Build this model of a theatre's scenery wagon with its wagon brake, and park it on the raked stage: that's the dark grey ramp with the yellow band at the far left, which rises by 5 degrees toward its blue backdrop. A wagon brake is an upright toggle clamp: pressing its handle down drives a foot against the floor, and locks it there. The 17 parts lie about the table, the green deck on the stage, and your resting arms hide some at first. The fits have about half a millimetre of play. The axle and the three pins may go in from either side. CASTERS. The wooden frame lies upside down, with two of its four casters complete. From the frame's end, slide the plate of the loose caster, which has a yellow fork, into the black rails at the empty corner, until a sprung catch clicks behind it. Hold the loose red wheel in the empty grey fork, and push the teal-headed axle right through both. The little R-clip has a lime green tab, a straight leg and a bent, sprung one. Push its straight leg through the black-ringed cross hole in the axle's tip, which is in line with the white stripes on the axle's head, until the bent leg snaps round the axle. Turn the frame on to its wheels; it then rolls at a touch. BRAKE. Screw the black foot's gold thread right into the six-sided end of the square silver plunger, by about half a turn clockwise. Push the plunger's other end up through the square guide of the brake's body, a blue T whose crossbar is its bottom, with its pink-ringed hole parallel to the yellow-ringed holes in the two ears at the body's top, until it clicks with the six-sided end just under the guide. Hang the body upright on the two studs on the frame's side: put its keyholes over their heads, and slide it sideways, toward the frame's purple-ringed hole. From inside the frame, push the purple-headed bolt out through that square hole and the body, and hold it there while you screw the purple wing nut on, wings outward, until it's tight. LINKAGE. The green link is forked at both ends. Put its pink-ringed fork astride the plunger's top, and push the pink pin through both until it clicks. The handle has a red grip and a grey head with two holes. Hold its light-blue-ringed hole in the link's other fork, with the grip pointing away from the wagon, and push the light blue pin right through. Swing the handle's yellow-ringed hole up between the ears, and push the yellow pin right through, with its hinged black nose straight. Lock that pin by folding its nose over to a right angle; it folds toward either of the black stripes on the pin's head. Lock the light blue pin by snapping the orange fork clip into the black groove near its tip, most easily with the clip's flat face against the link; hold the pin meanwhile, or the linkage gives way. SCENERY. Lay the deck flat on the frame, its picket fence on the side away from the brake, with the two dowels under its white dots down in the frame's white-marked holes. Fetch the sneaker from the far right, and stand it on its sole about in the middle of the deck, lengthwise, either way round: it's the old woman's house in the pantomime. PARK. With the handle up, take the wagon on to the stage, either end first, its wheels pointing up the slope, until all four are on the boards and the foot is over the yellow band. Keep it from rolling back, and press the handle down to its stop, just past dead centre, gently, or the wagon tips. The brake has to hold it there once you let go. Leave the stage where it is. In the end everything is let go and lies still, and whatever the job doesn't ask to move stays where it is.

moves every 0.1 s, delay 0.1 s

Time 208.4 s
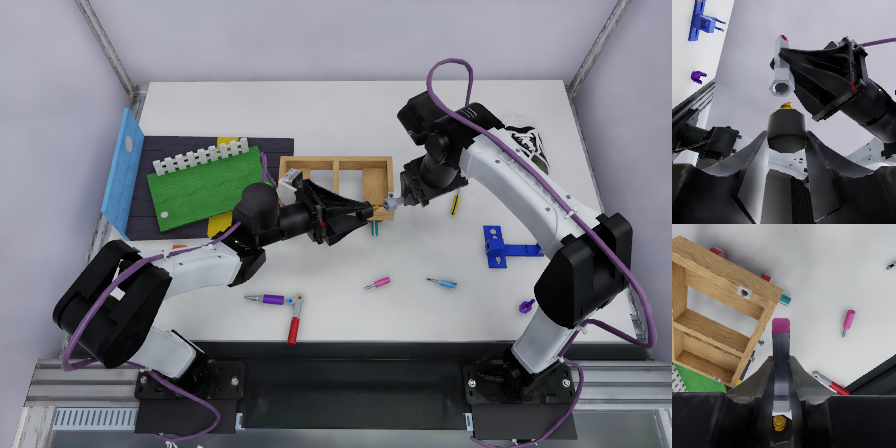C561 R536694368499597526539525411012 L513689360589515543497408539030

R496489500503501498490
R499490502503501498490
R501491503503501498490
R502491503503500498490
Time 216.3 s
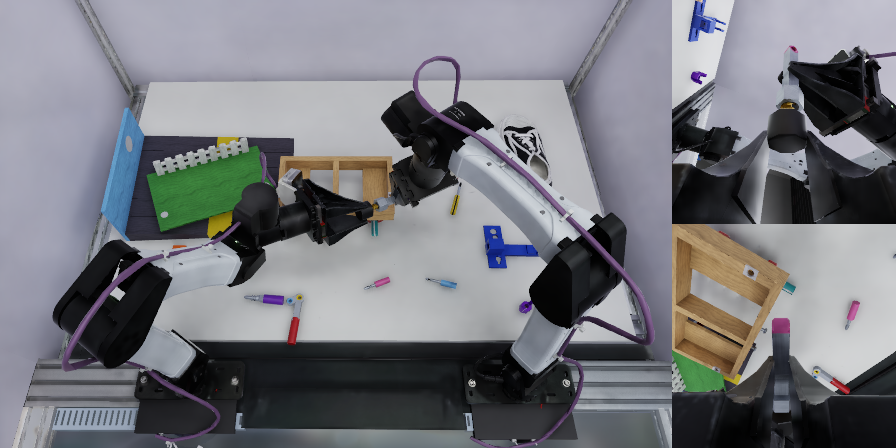C561 R531691367501596529542526413012 L513689360589515543497408539030

R496501499
hold
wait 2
L501500500508501504490
L501499500515502507490
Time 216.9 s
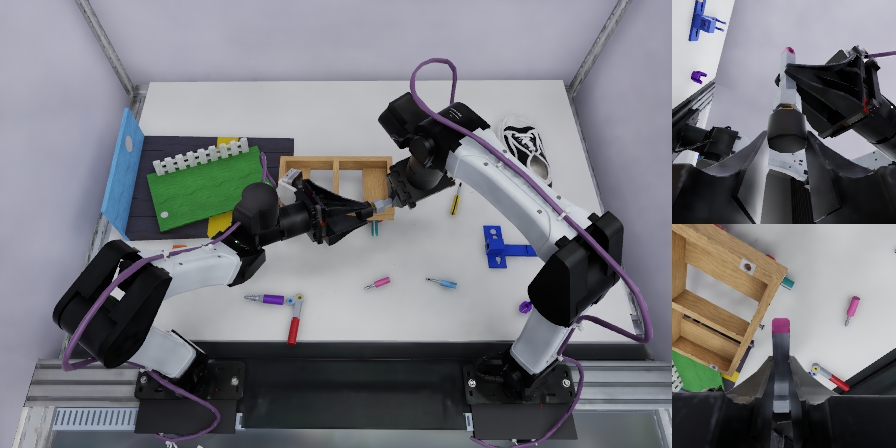C561 R530691366499596528542525413012 L513689360589515543497408539030

L501499500521504511490
L501499501525504513490
L501498501526505514490
L501498500527505515490
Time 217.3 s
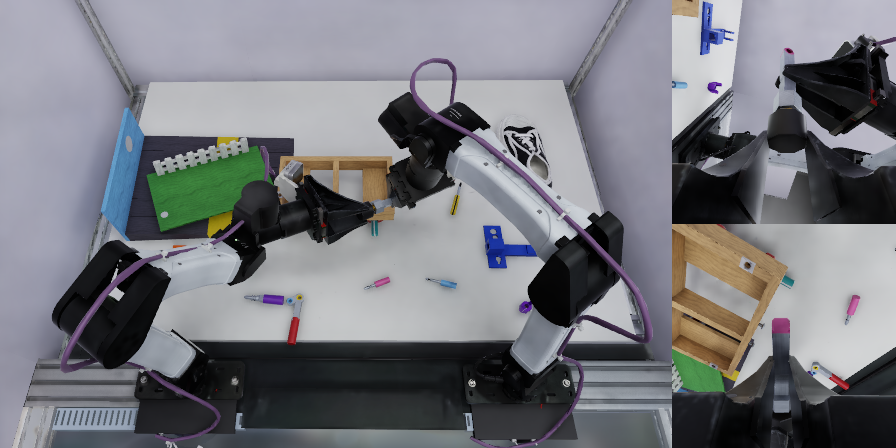C561 R530691366499596527542525413012 L514689360589515543506403522030

L501498500527505515490
L501497500527505515490
L501497499528505515490
L501497500528505515490
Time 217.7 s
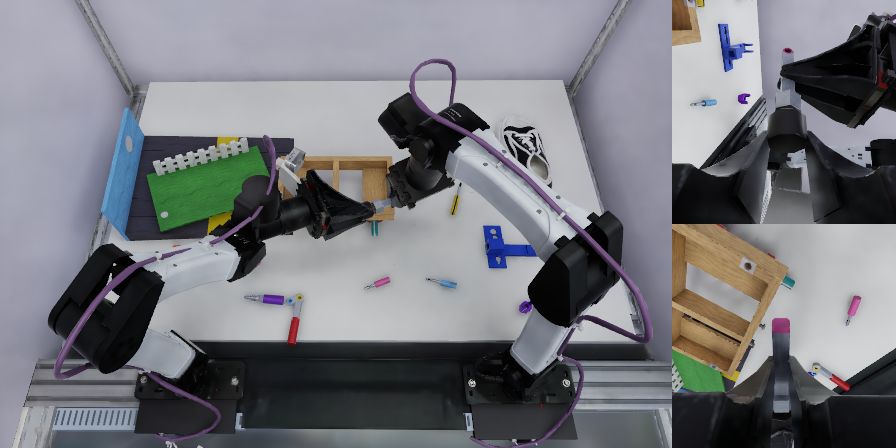C561 R529691367499596528542526413012 L513689361589516543520402495030

L500497500528505515490
R502499499 L501497500528505515490
R502500499 L502497498528505515490
R502500498 L502497498528505515490
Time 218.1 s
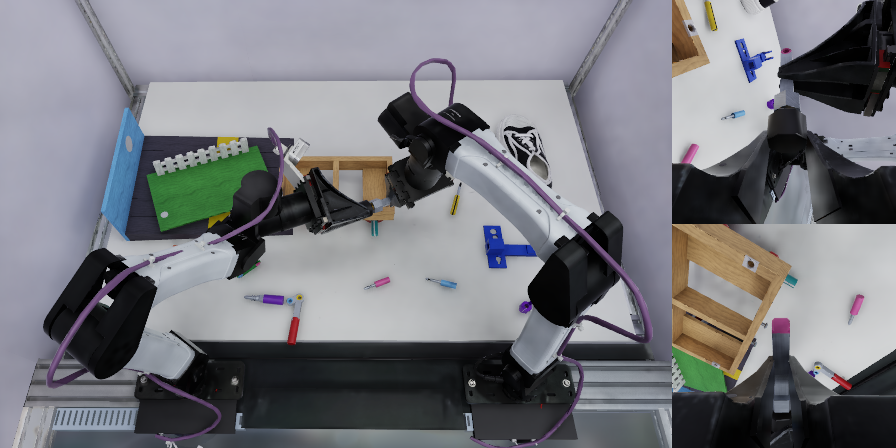C561 R529691367498596528542526413012 L513689361589517543530409473030

R502500498 L502497498527505515490
R502500499 L502497499527505515490
R502499499 L502496499527505515490
R502499499 L502496498528505515490
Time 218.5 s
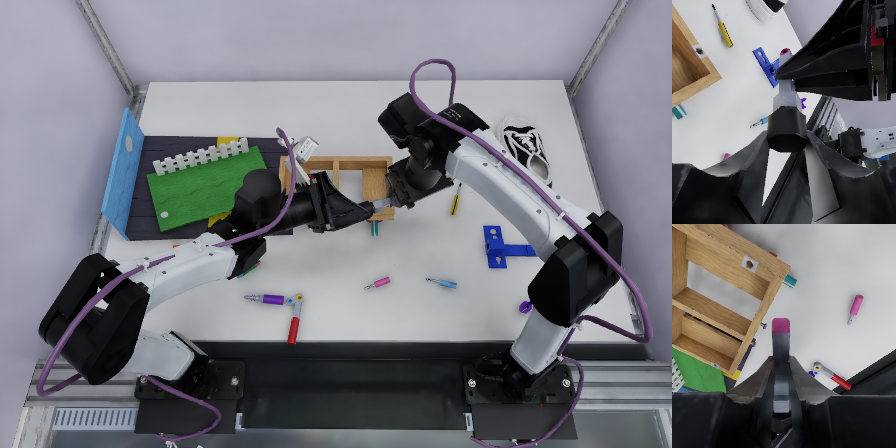C561 R529691367498596528542526413012 L513688361588518543540423450030

R502499499 L502496498528505515490
L502496498528505514490
L501496499528504514490
L501496499528504514490
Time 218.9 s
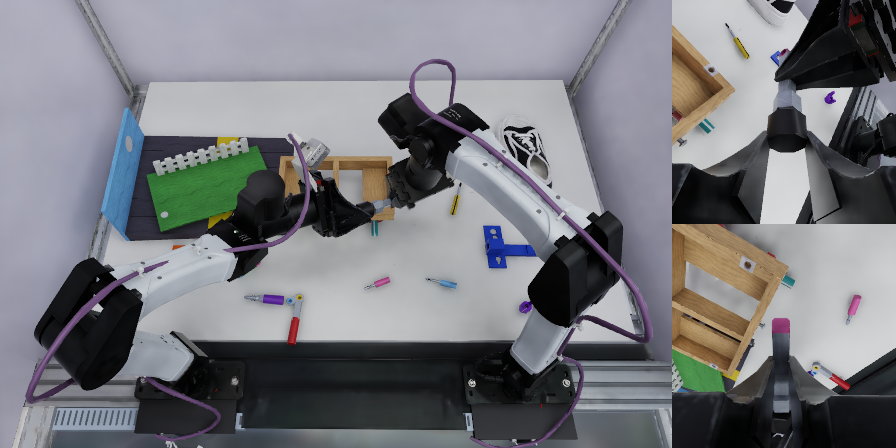C561 R529692366498596527542525413012 L514688361588518544546447429030

L501496499528504515490
L501496499527504515490
L501496499527504515490
L501496499527505515490
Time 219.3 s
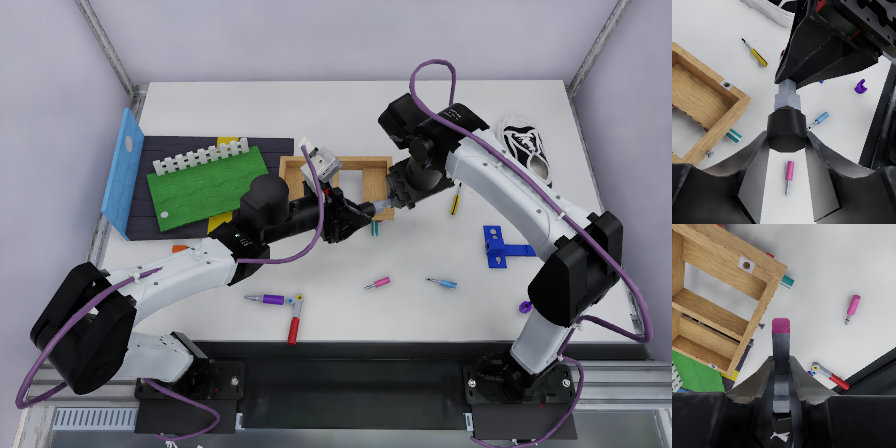C561 R529692366499596527542525413012 L514688360587519545549472417030

L500496499527505515490
L500496499527505514490
L500496499527504514490
L500497499527504514490
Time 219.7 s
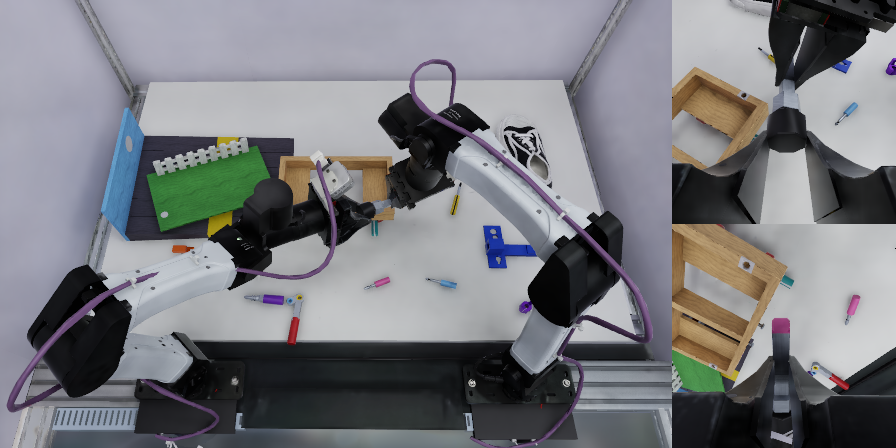C561 R529691366499596527542525413012 L515687360587519546547497412030

L500497498527504515490
L500498498527504515490
L499499498527504514490
L499500498527505514490
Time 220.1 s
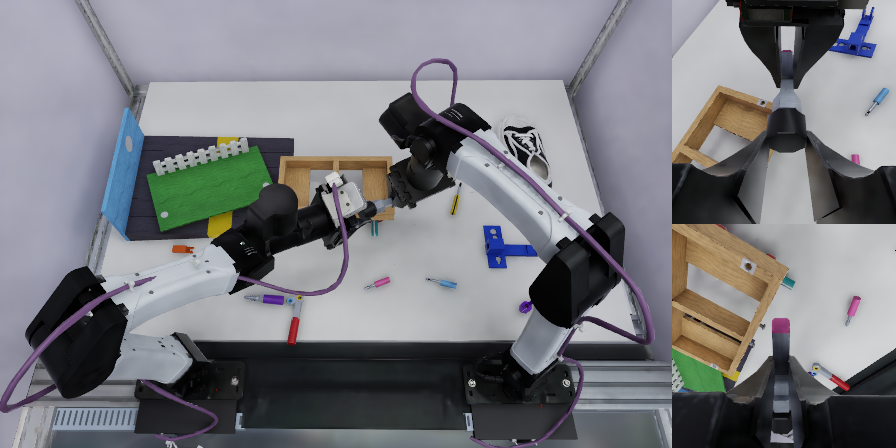C561 R530691366499596528542526413012 L515687360586519547542525413030

R498501500 L499500497527505514490
L499500497528505514490
L498500497528505513490
L498500497528505513490
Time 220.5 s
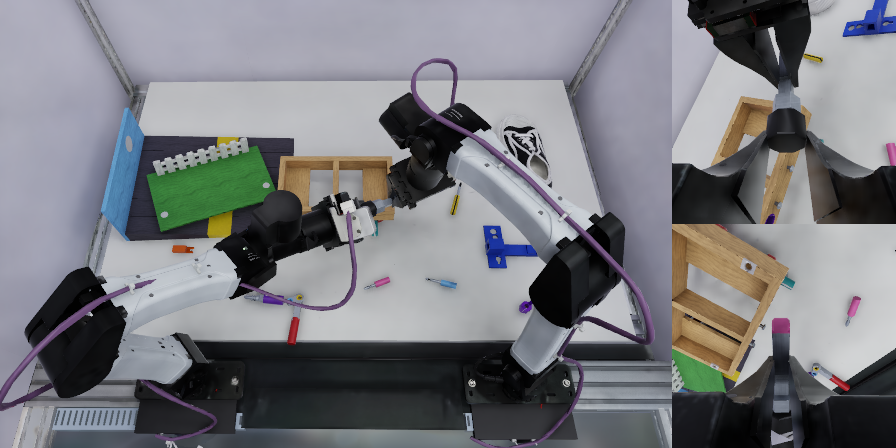C561 R530691366499596528542526413012 L516687359586519547532551420030

L499500497527505513490
L499500498527504513490
L499501498527504513490
L499501498527504513490
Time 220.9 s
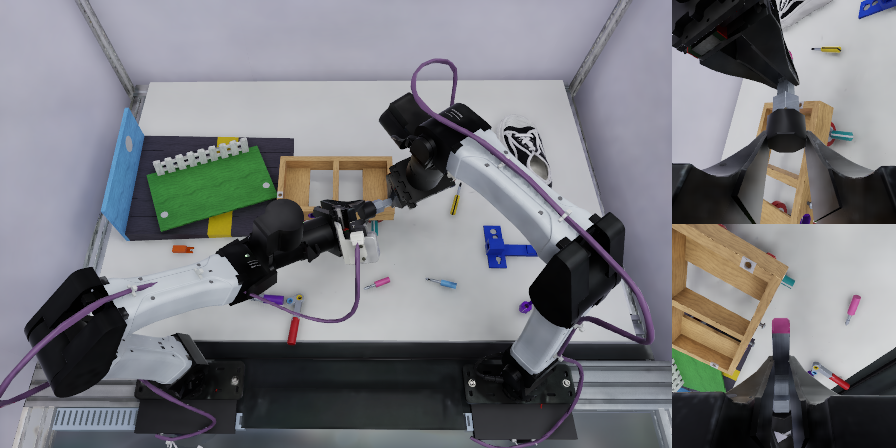C561 R530691366498596528542526413012 L516687359586519548520573434030

L499501498527504513490
L499501498527504513490
L500501499527504513490
R501501502 L500502499527505514490
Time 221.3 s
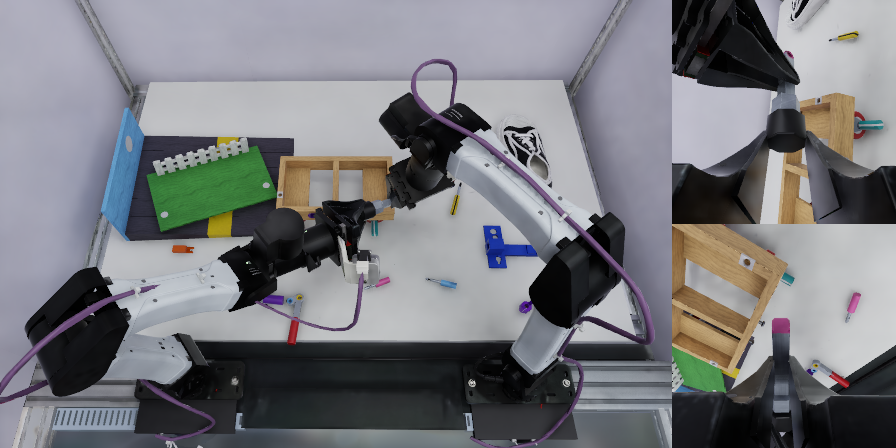C561 R529691366497596527542526413012 L516687358586518548508588454030

R501501502 L501502499527505514490
R501501502 L501502499527505513490
R502501502 L501502498527505513490
R502501501 L501503498527505513490
